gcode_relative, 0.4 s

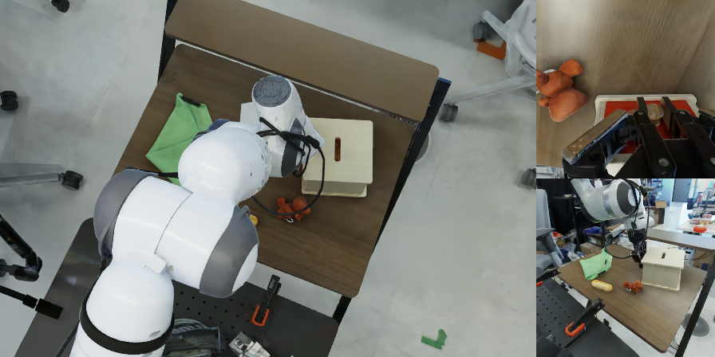R 647 -39 56, 7 -16 -98, 92 38 0, 24. Camera 173 -187 1412, 28 13 -95, 43 -90 0

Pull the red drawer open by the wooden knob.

G91 G1 X-20.9 Y49.2 Z0.5 A0.0 B0.0 C0.0 S0.2
